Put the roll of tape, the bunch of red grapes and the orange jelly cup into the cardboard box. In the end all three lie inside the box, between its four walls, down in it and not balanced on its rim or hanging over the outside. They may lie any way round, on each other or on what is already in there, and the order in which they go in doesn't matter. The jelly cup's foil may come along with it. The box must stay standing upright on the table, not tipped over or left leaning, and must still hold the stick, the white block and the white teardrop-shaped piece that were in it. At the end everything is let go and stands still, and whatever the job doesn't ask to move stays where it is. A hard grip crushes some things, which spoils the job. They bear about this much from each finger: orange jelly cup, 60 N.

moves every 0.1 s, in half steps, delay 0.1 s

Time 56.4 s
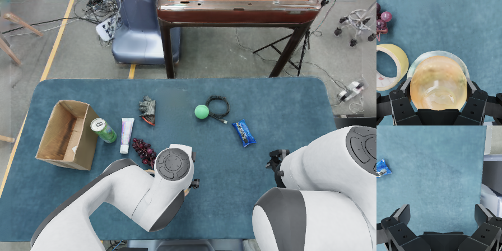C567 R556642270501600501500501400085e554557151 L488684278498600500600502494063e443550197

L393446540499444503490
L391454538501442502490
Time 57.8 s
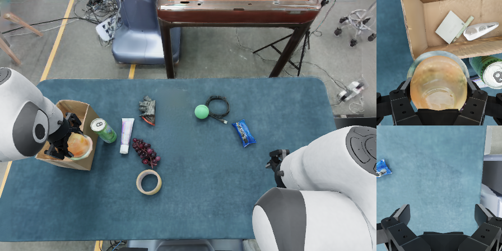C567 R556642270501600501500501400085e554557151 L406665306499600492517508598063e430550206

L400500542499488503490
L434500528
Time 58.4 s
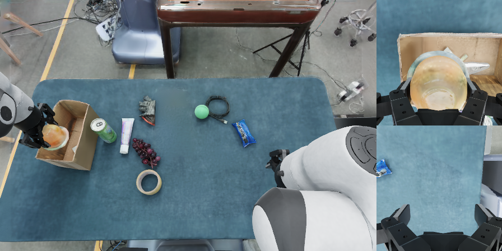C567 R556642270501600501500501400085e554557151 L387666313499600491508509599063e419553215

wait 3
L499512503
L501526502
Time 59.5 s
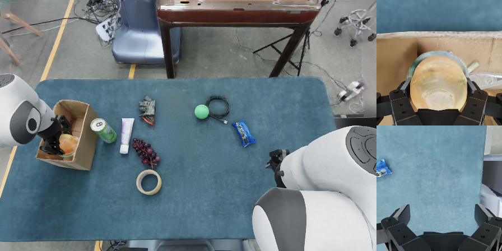C567 R556642270501600501500501400085e554557151 L387694313499599483509517598063e408561229

L497560503
L497542503
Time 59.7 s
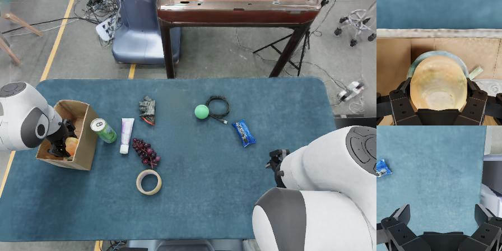C567 R556642270501600501500501400085e554557151 L387702312499598482509518598063e406564233

L499526504
L501524502
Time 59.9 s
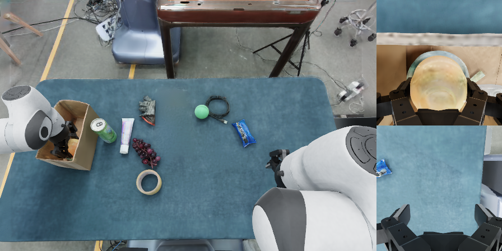C567 R556642270501600501500501400085e554557151 L386704313499598482509518598063e405566235

L501516502501500502523
L499504503501500502523
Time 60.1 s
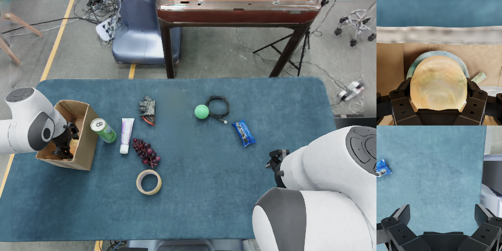C567 R556642270501600501500501400085e554557151 L387706313499598482509518598063e405567236

L499496503500500500523
L500498500500500500516
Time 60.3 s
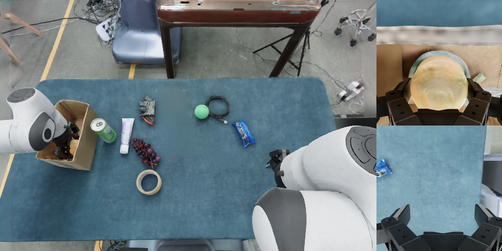C567 R556642270501600501500501400085e554557151 L386706313498598482509518598077e405567236

L499500498500500500508
hold
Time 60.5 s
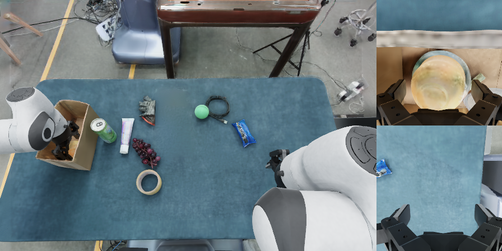C567 R556642270501600501500501400085e554557151 L386706313498598482509518598085e405567236

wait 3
L502486499
L502470499
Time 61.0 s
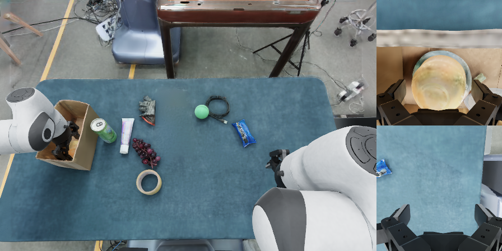C567 R556642270501600501500501400085e554557151 L386705313498598483509517598085e405566235

L502430499
L502402499
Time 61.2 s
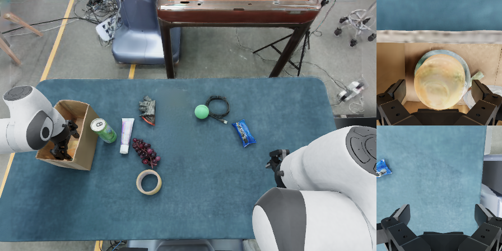C567 R556642270501600501500501400085e554557151 L386702313498599483509517598085e407564233

L501374497
L501366497499504498500
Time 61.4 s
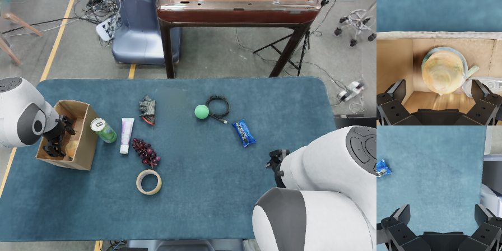C567 R556642270501600501500501400085e554557151 L386686313498599483509517598085e412559227

L515368489501514497500
L530374482504520499500
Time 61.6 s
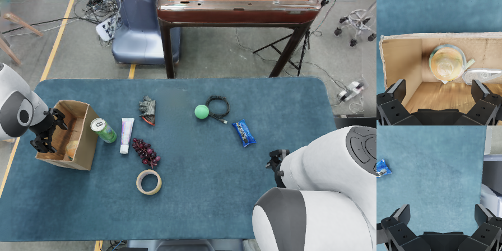C567 R556642270501600501500501400085e554557151 L387676313498599484512517598085e416556222

L570420458506526498483
L600462439506528498483
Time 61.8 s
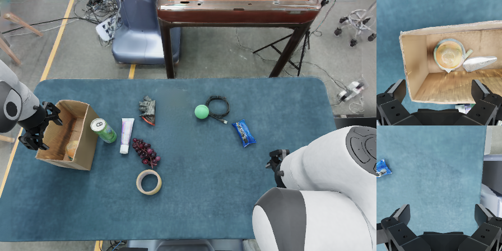C567 R556642270501600501500501400085e554557151 L393660310496599486523514596082e424552211

L618516429507530496467
L611532434509532497476
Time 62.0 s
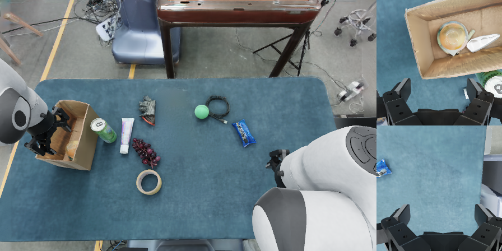C567 R556642270501600501500501400085e554557151 L403661304496599488531513594069e429550205

L603550436509532497472
L604556438509532497481
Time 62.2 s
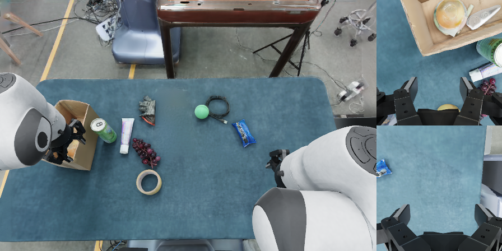C567 R556642270501600501500501400085e554557151 L417666296496600492546509589047e436549195

L605562442507532496490
L601564441507530496500
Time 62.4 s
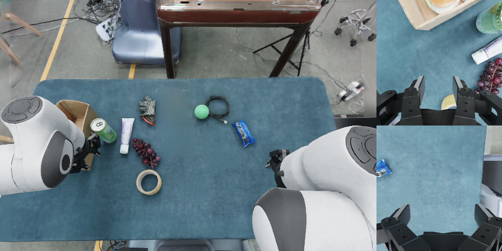C567 R556642270501600501500501400085e554557151 L428672289497600495556505583037e439549190

L598570445507526496500
L598574445507524496500
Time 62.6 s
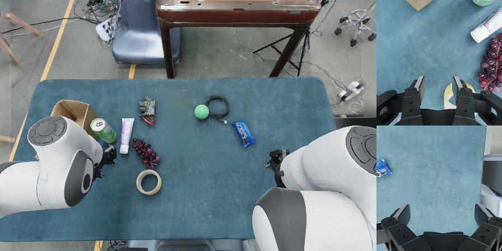C567 R556642270501600501500501400085e554557151 L439680283498600498564503576037e441550188

L587568450503516497500
L579562459501508497500
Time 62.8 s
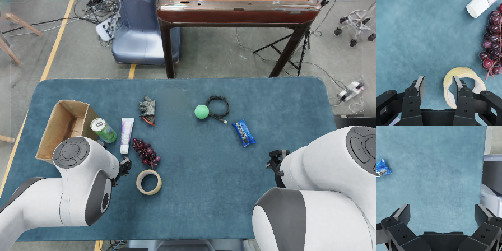C567 R556642270501600501500501400085e554557151 L448687277499600500570501572037e441550188

L553544474
L535530484
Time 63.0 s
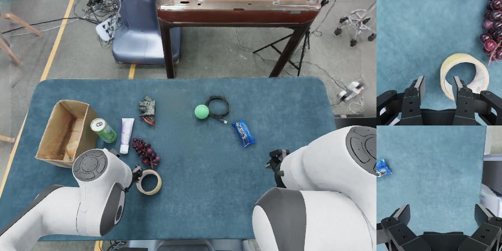C567 R556642270501600501500501400085e554557151 L455692274500600500571500571037e441550190

L511510496
L506504500
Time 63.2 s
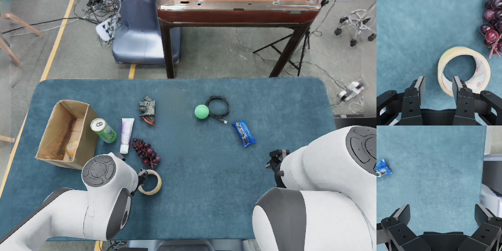C567 R556642270501600501500501400085e554557151 L456693273500600500571500571037e441550192

hold
hold
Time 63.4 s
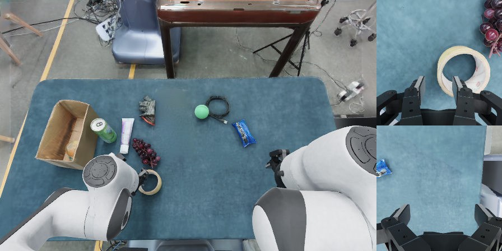C567 R556642270501600501500501400085e554557151 L456693273500600500570500571037e441550192

L503512501
L504524501
L503542501
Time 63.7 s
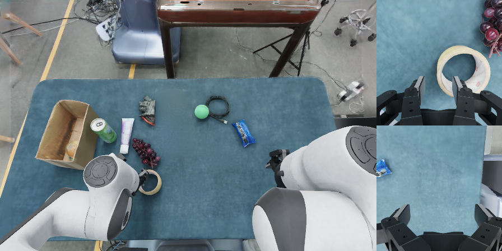C567 R556642270501600501500501400085e554557151 L456695273500600500570500571037e441550195

L503554501
L503552501
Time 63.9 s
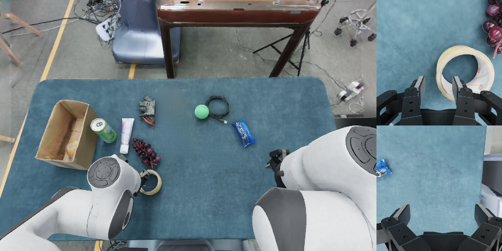C567 R556642270501600501500501400085e554557151 L456701273500600500570500571037e439550202

L503546501
L501532504500500500463
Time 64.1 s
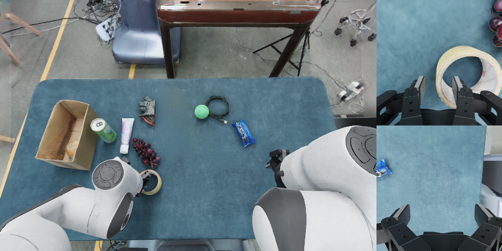C567 R556642270501600501500501400085e554557151 L457704273500600500570500571037e437551208

L501526504500500500463
L499514504500500500466
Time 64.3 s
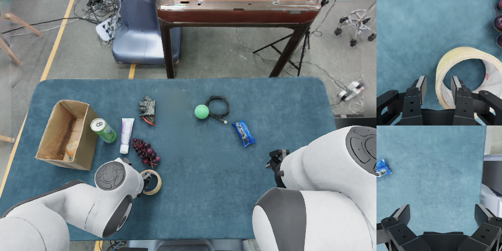C567 R556642270501600501500501400085e554557151 L457708273500600500570500571029e435552214

L499504503500500500476
L503500501500500500485
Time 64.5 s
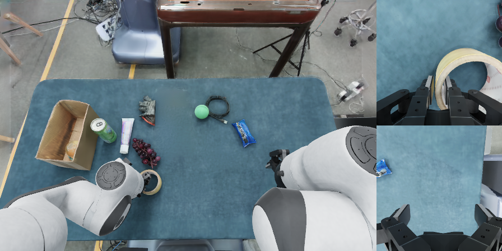C567 R556642270501600501500501400085e554557151 L457709273500600500570500571010e433553216

L502500499500500500490
L500500500500500500490
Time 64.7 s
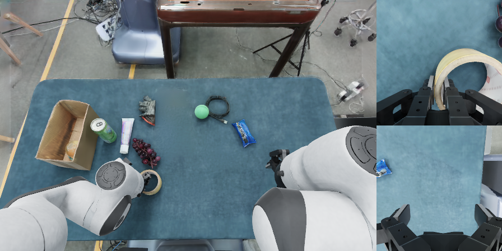C567 R556642270501600501500501400085e554557151 L457709273500600500570500571010e433553216

L500500500500500500490
hold
L500484500
L500468500
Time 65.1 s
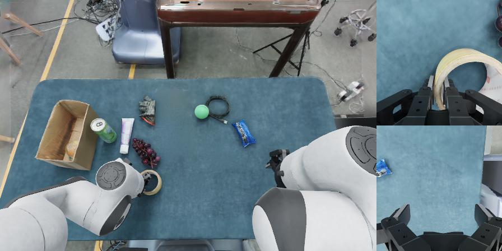C567 R556642270501600501500501400085e554557151 L457709273500600500570500571010e434552215

L499426498
L501396496
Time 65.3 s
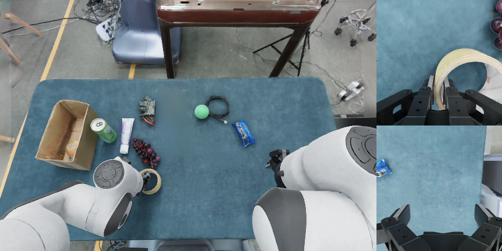C567 R556642270501600501500501400085e554557151 L456703274500600500570500571010e439551204

L490372508
L475368519
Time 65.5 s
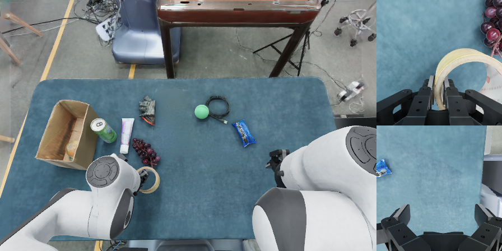C567 R556642270501600501500501400085e554557151 L456689274499600501570500571010e444550188

L436396549
L414418566497498499490
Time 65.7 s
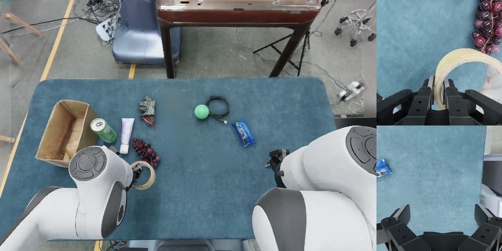C567 R556642270501600501500501400085e554557151 L451676278500600501570499571010e445551179

L398444580498482501490
L401452581498470501490
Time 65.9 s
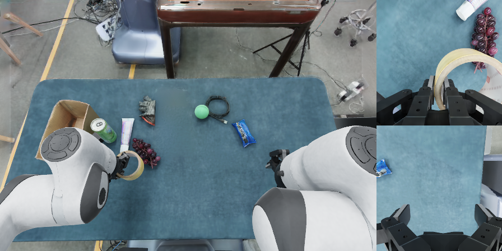C567 R556642270501600501500501400085e554557151 L442671284500600501567500574010e445551180

L405464582498462501490
L403468583497458499490
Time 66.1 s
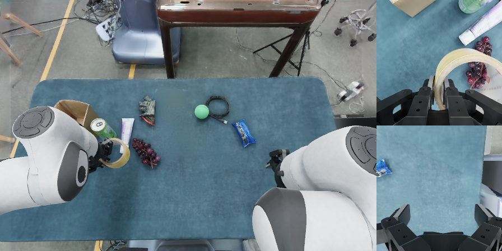C567 R556642270501600501500501400085e554557151 L429666295500600501554500584010e442550189

L399474584498456501490
L397476585498454501490
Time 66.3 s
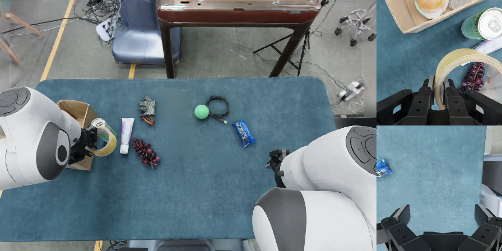C567 R556642270501600501500501400085e554557151 L421664301500600500543500590010e438549195

L400482586498458501490
L398486586498462501490
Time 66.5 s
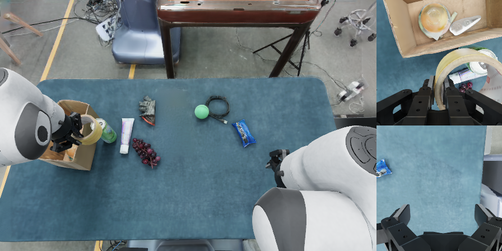C567 R556642270501600501500501400085e554557151 L407661312500600500523500597010e430550205

L404494580498472501490
L413498573498484501490
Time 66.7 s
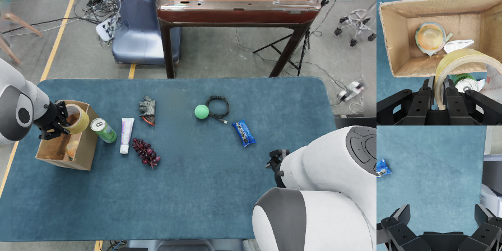C567 R556642270501600501500501400085e554557151 L396660321500600500512500599010e423552213

L443504550500494500490
L466508532
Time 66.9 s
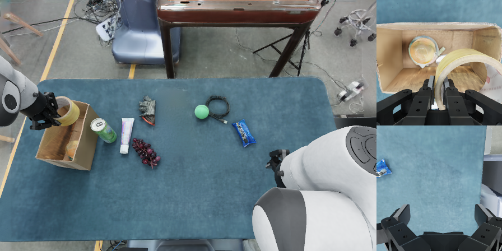C567 R556642270501600501500501400085e554557151 L389661327500600500509500600010e418554218

L492506509
L497500503
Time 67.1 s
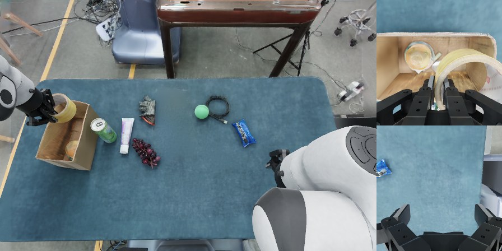C567 R556642270501600501500501400085e554557151 L388662328500600500509500600010e416555220

hold
hold
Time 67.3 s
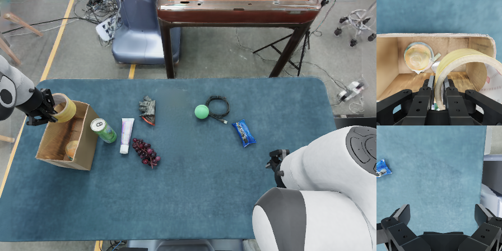C567 R556642270501600501500501400085e554557151 L388661328500600500509500600010e416555220

hold
L500514500
L500528500
L501566502
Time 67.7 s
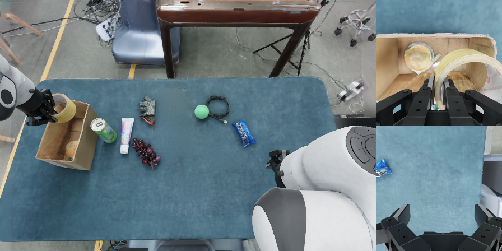C567 R556642270501600501500501400085e554557151 L388664328500600500509500600010e415556221

L499592503
L499610503
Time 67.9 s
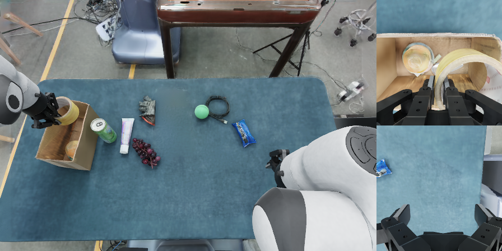C567 R556642270501600501500501400085e554557151 L388673328500600500509500600010e413557224

L497610503
L499600503
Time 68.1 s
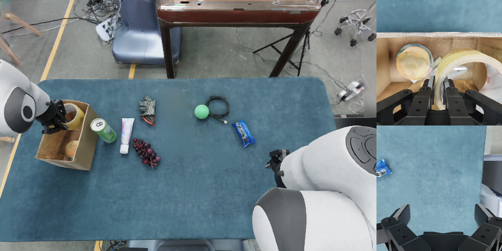C567 R556642270501600501500501400085e554557151 L388685328500600500509500600010e410561229

L499594504
L499566503
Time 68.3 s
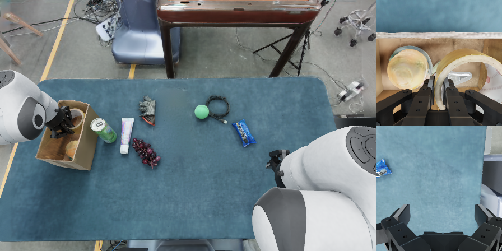C567 R556642270501600501500501400085e554557151 L388695328500600500509500600010e407564233

L499546503
L499526503
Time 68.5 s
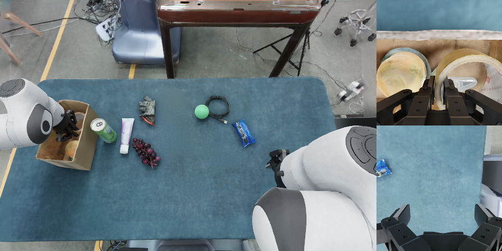C567 R556642270501600501500501400085e554557151 L388699328500600500509500600010e406566236

L501526502
L499516503500498500514
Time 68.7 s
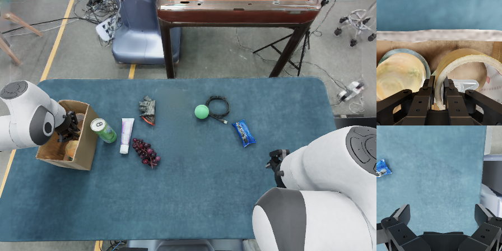C567 R556642270501600501500501400085e554557151 L388702328500600500509500600010e405567237

L499504503500498500512
L499496503500500500512
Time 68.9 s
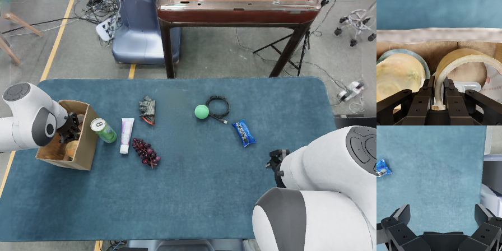C567 R556642270501600501500501400085e554557151 L388703328500600500509500600014e405568238

hold
hold
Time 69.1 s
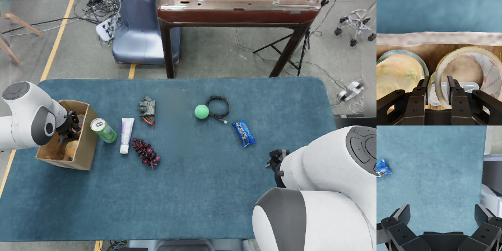C567 R556642270501600501500501400085e554557151 L388703328500600500509500600022e405568238

hold
L502486499
L500472500
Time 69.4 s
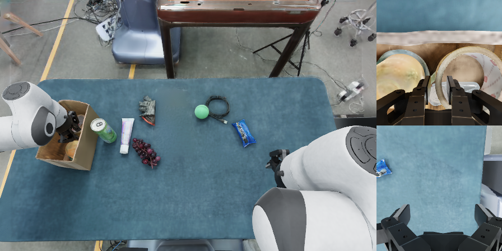C567 R556642270501600501500501400085e554557151 L388703328500600500509500600022e405568237

L504432499
L505404496
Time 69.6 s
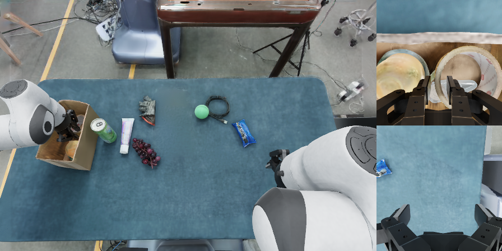C567 R556642270501600501500501400085e554557151 L388697328500600500509500600022e407565234

L519378494
L528372491499504498500
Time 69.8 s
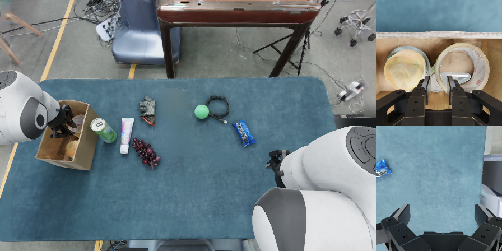C567 R556642270501600501500501400085e554557151 L389684328499600500509500600022e411560229

L554384486499516498500
L570394481499526498500
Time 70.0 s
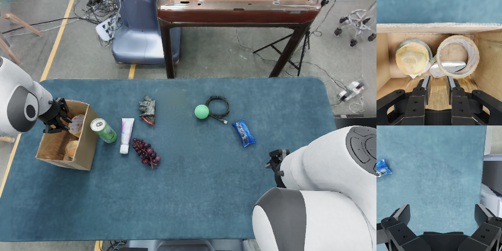C567 R556642270501600501500501400085e554557151 L393671327500600500514500599022e417556222

L599434476498534501523
L615464472500538500523
